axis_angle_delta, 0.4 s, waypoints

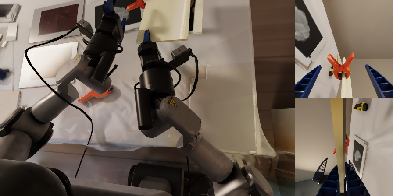R 497 -32 172, 95 22 -21, -21 -5 -98, 10. L 613 71 164, 96 -17 -22, 19 -17 97, 101. Camera 158 -199 699, 24 27 -93, 6 -96 -26

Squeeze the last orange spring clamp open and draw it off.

right position: 0.0 0.0 0.0; rotation: -0.38 -0.77 0.52 0.1; gripper: 0.0
left position: 5.2 -1.4 -2.2; rotation: -0.01 -0.04 -1.00 0.5; gripper: 10.2
